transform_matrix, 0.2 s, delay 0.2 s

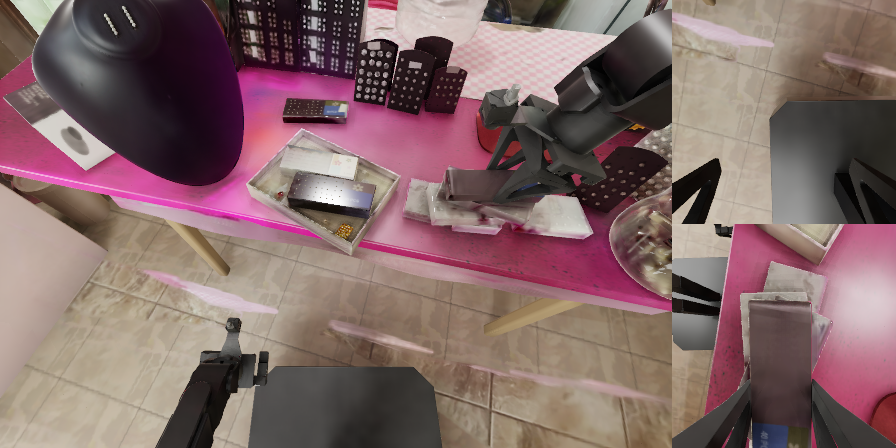R 456 -185 71, 0 34 -94, 100 -3 -1, 42. L 284 250 -398, 27 0 -96, -1 -100 0, 99. Base. Camera 217 26 381, 50 0 -87, 0 -100 0
right matrix: 0.026 1.000 0.003 0.456 0.940 -0.026 0.339 -0.185 0.339 -0.006 -0.941 0.071; gripper: 0.042
left matrix: 0.964 -0.011 0.266 0.284 -0.011 -1.000 0.000 0.250 0.266 -0.003 -0.964 -0.398; gripper: 0.099
base: 0.000 0.000 0.000

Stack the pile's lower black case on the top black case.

right matrix: 0.027 1.000 0.004 0.456 0.940 -0.026 0.339 -0.185 0.339 -0.005 -0.941 0.073; gripper: 0.035
left matrix: 0.963 -0.010 0.268 0.284 -0.011 -1.000 0.001 0.250 0.268 -0.004 -0.963 -0.398
